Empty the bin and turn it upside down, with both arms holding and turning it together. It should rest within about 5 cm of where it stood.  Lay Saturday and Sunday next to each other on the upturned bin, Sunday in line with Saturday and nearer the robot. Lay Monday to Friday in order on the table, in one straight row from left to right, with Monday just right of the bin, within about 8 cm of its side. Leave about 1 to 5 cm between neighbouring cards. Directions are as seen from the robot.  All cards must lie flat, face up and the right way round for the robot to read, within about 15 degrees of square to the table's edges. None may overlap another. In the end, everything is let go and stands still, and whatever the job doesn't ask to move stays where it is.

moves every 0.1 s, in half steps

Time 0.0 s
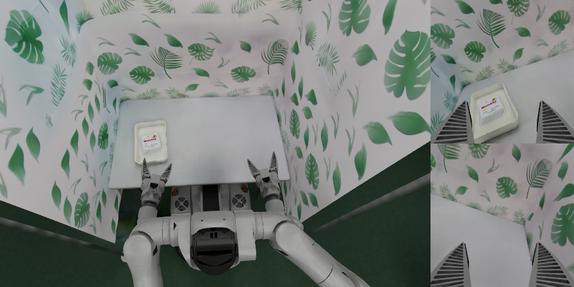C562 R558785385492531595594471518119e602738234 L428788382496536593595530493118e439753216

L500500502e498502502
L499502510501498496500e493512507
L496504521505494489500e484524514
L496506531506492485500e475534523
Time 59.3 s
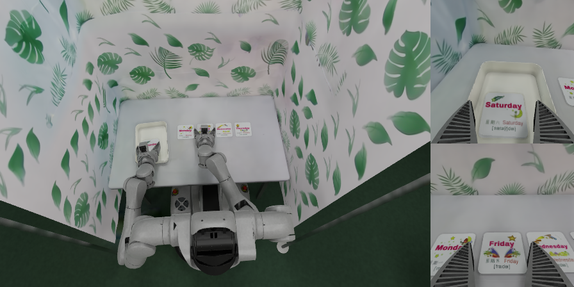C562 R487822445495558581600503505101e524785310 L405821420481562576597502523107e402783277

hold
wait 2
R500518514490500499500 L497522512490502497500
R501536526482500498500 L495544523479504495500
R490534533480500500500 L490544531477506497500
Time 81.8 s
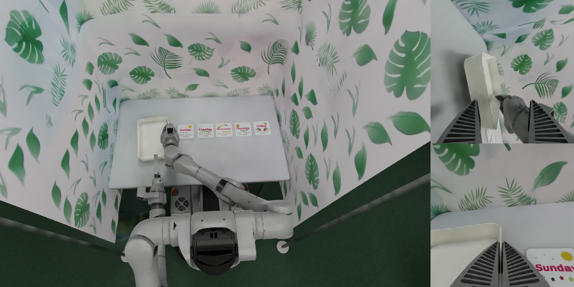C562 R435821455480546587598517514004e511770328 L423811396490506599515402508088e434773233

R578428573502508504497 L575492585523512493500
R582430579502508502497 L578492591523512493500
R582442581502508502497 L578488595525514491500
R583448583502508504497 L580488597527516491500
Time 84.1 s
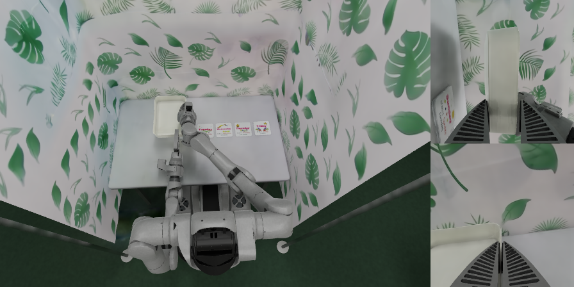C562 R459806478485544589598521506004e521769340 L448807435505481598505402481053e435792271

L498504502498498500474
L498502500498498500479
R506496499501502508497 L504498500499500510480e486500502
R514492500502502516497 L512492501502500518480e482500504
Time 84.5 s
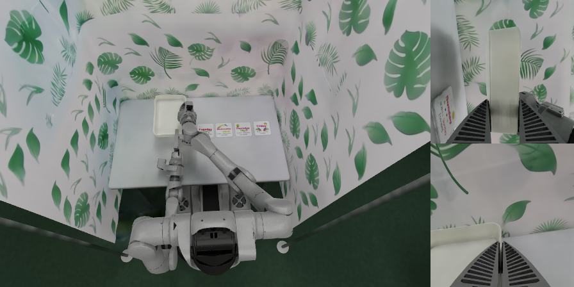C562 R459805479484543589597524506004e522770339 L448806435505481598508402481050e434792271

R530490500503502528497 L525486503503502528490
R540488501504504534497 L533480504504502536490
R548488500505506542497 L537474504505502542490
R552484500506506548497 L541470503506504548490
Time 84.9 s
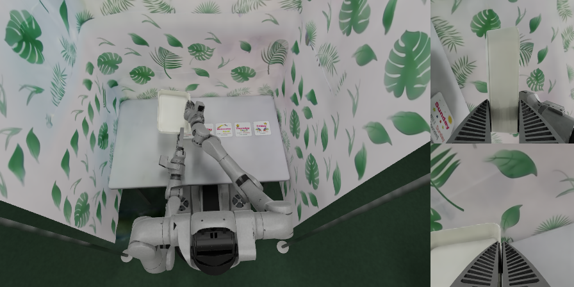C562 R466801479475534590587549506004e530778334 L454802436512480597534409477049e431792273

R554484499506504550497 L545468503506504550490
R552486498508504549497 L544468501506504550490
R550486494508506547497 L544470499508504549490
R549486492506506550497 L542470497508504549490
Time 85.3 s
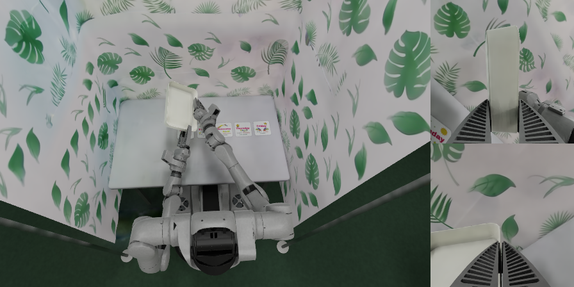C562 R474797479467519593565576508004e535784326 L463796436522481596563427472049e425792274

R547486490506504550497 L542468495508504549490
R543486489508504549496 L541468493510504549490
R541486487508506547497 L541470489510504549490
R541486487506506550497 L541470489510504549490
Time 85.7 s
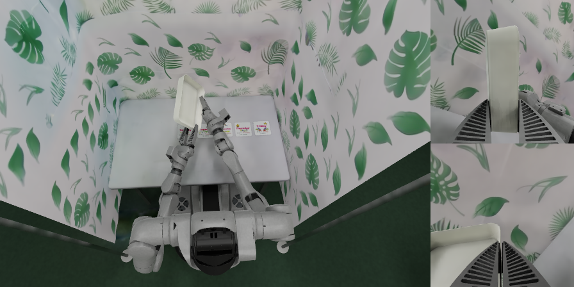C562 R482791478466500594535593512004e535787319 L470789435530484594583456466049e419790275

R540486485508504549497 L541470487510504549490
R540486483508504547497 L542472485510504549490
R540486481508506547497 L542472483510506547490
R538484481508506549497 L542472483510506547490
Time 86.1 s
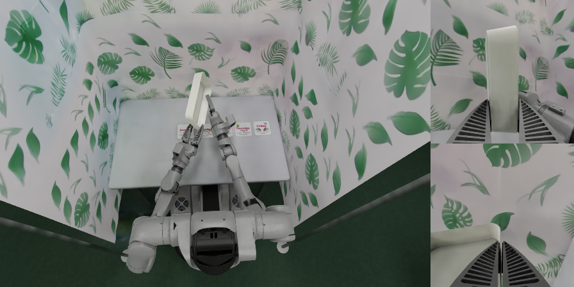C562 R490785476472482594501598519004e532788314 L477782433537488592592490462049e411787276

R540482479510506549497 L544472482510506549490
R540476479512506547497 L544470480512506549490
R539474477512506547497e489498493 L544470478514506549490
R541474477512504547497e494498497 L546468478514506549490
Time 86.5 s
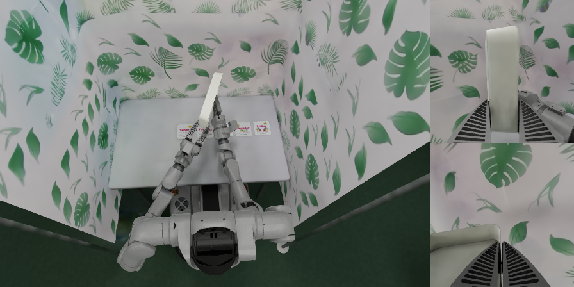C562 R499778472486465593468590529004e528786313 L486774429544494590588525459049e403784279

R545472474514506545497 L547468476514508547490
R545468474516506546497 L547468476516508546490
R549466472516508546497 L549468474518510546490
R549462472518508546497e491494507 L549464474518510546490e458470554
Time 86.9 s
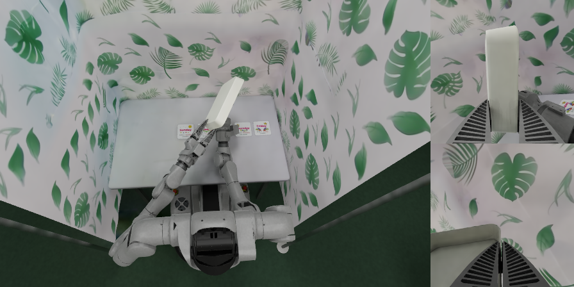C562 R509771467505453588443571541004e525785313 L495768424550499587572557460049e396779286

R553458469520508546497e497496510 L551462474520510546490e461468561
R555456469521508540497 L551462474522510546490
R556454467521508540497 L553462473522512544490
R560452466523508541497 L555462473522512544490
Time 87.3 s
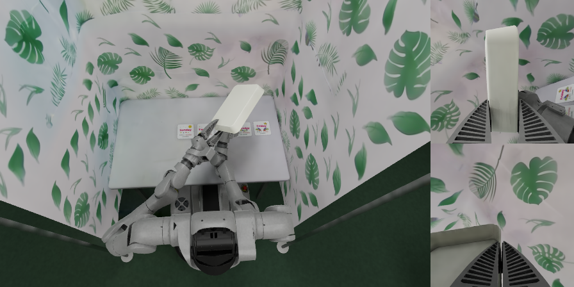C562 R523762461527445579429544555004e523784315 L506760419555503583546582466049e390774298

R555458469521508536497 L549466474521510538490
R545462472518506530497e503498512 L544470478518510530490
R534472480515504522497e511502509 L534480484513508521490
R522474485512504513497 L525484489510506515490
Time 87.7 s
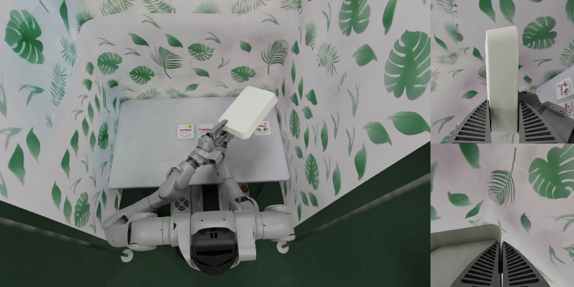C562 R533756456543444571425522563003e522783317 L514755415559505580527593474049e390770308

R505486493505500505497 L513492492505502507490
R496494499 L504498498
R492498499
R494502499 L502506498
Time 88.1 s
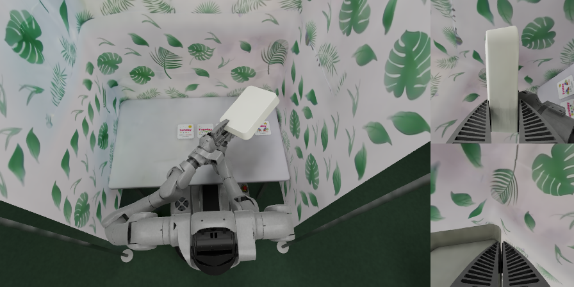C562 R533754455544443570425520563003e522782318 L515754414559505580525594476049e390770310

R494502499 L502504498
R494502499 L502504498
R494502499 L502504498
R494502499 L502504498
R494500499 L502504498
R494500499 L502504498
R494500499 L502504498
R494500499
R494500499
R494500499
R494500499
R494498501502500498517
R494498501502500498517
R494498501500500500534
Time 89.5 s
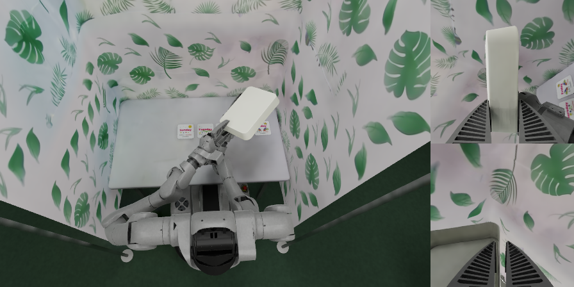C562 R533755455543443570425520563017e522782318 L515754414559505580525593475049e390770310

R500498500500500500523
R507528493500500500517e518508502
R514558484500500498508e525510505
R520566485494498481509 L482510504502498502490
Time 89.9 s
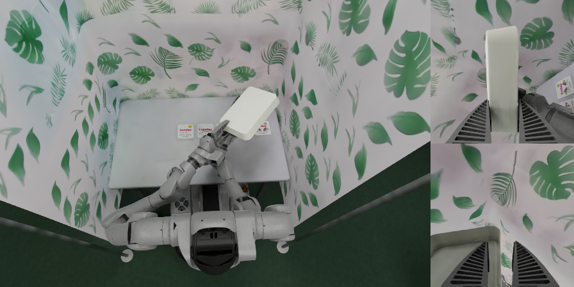C562 R533760453541442570425522562045e527784317 L515755414559506580525593475049e389770309

R519558488488494465507 L463520507502494504490
R516548480483494444506 L431538509507486505490
R511536474479496428500 L410554509509482507490
R511538460478502422500 L394572507505480509490
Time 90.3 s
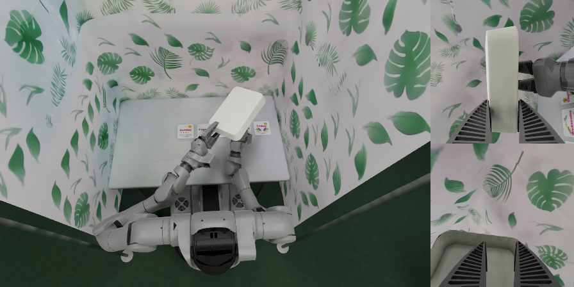C562 R534768449513439578438557554052e542792304 L500762416550503586524595482049e383765300

R512544448478504422500 L384578504505478511490
R511552438481506424500 L381582499503478512490
R510554432481506424500e585496391 L380584495502478514490
R507560427482506422505 L380582493500478514490
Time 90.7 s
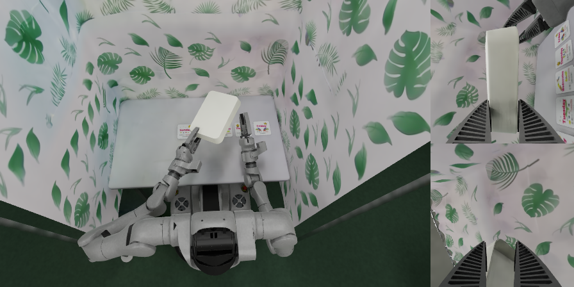C562 R535777438484451586481587546053e560793284 L476776417536503593519598489049e377757290

R504560419482504422505 L376580493497476512490
R504564415484502421500 L376578489496476513490
R503562411486500423500 L377576487496478513490e485464478
R501566407486498423500 L377574485494478513490e488466481
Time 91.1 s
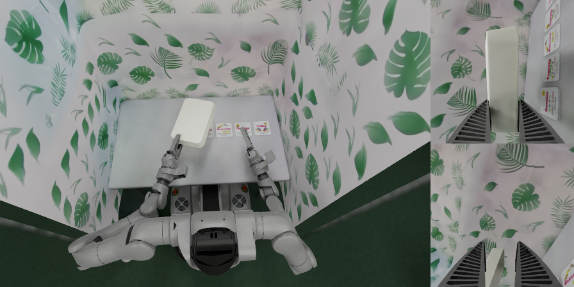C562 R536788421464475590532587538056e578784264 L451791415519508598513599490049e374750284

R500564405487496425500 L375572485494478515490
R499552424489494441500e558434434 L377570483492478513490
R499540440491494457500e539448453 L377572481489478511490
R498526466493496479500 L377568479489478511490
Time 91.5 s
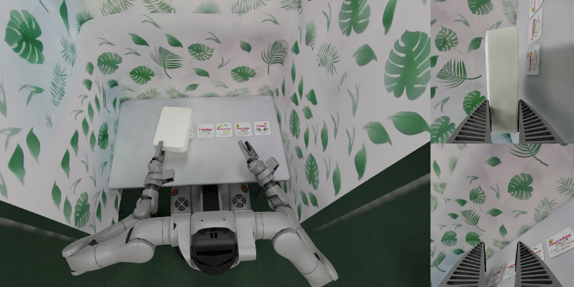C562 R537796408455495589561572534056e589773253 L426805412503515599507599485049e372745280

R498514486497498494500 L376568477487478512490
R502504498 L380564476485480510490
L384560478487482510490
L423558483491488507490e505510479
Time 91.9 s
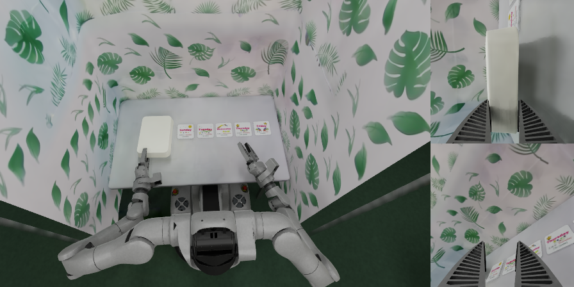C562 R537797407455497589562571534056e590772252 L402818408488524596502597476049e372743277

L458556489494492503490e510528485
L486542498
L495526507
L499512508
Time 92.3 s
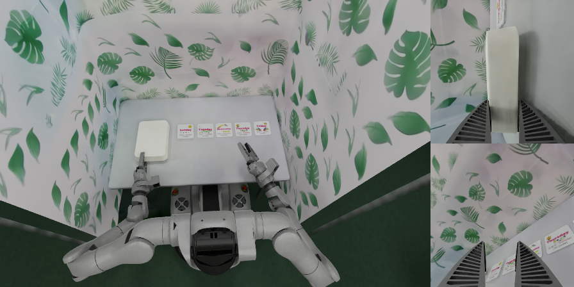C562 R537797407455497589562571534056e590772252 L399826407486525596502597475049e373747275

L500506504
hold
hold
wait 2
L502498500500502500514
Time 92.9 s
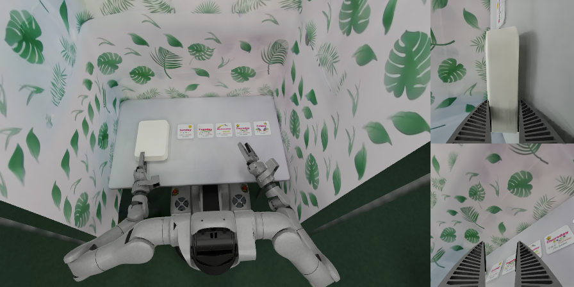C562 R537797407455497589562571534056e590772252 L399826408486525596502597475049e373748275

L502494500500502500508
L501494488500500500506
L501490478
L502490466
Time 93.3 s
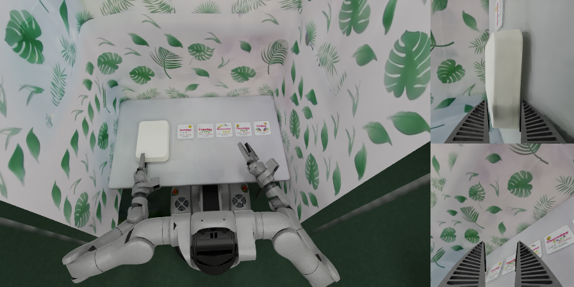C562 R537797407455497589562571534056e590772252 L400826404487526596503597474056e373746274

L501492460
L502492453502498498500
L504490451
L512480470505490477500
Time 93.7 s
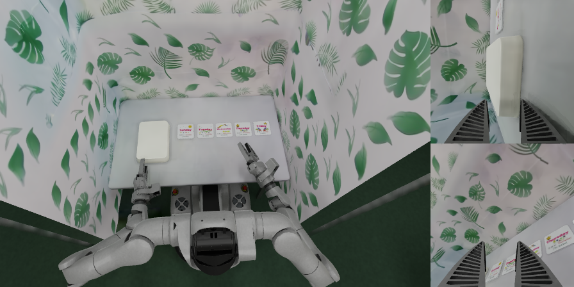C562 R537797407455497589562571534056e590772252 L401825397486525596504597475056e373744270

L517468492507482459500
L527454509512478446506
L530452510513478442506
L530452516515478442509
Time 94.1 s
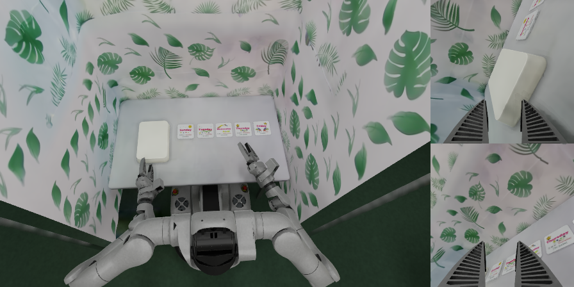C562 R537797407455497589562571534056e590772252 L406819396482527595545588484061e378749259

L529452521515478442506
L532452528513476442509
L534452534513478442507
L546460543511478440510
